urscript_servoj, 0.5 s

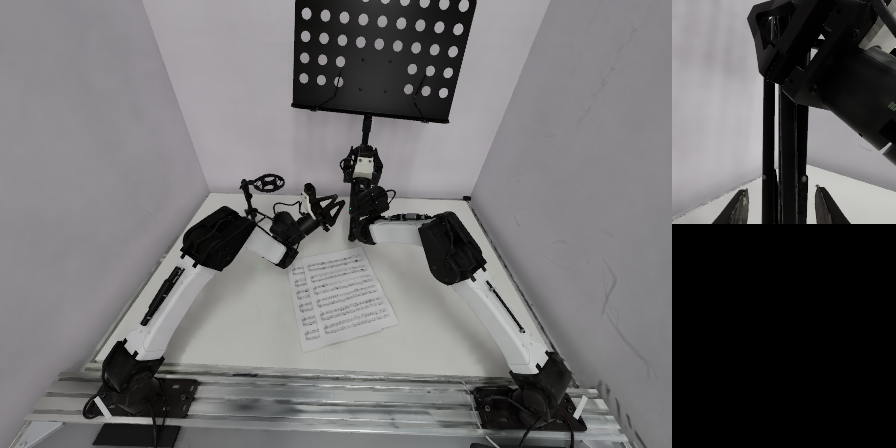R joints 40 150 117 77 35 -26, 558 -66 312, 83 -7 55, 6 100 4, 63. L joints -33 147 88 85 20 -16, 495 7 178, 53 -76 38, -84 -53 11, 42. Camera -178 1 665, 76 1 -65, 3 -100 1
servoj([0.6930, 2.6247, 2.0437, 1.3461, 0.6159, -0.4498]) # right
rq_move(82) # right
servoj([-0.5812, 2.5743, 1.5331, 1.4837, 0.3526, -0.2878]) # left
rq_move(140) # left

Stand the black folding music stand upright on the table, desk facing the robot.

servoj([0.6854, 2.6572, 2.0631, 1.3721, 0.5163, -0.4524]) # right
rq_move(114) # right
servoj([-0.5827, 2.5846, 1.5468, 1.5120, 0.3381, -0.2943]) # left
rq_move(142) # left
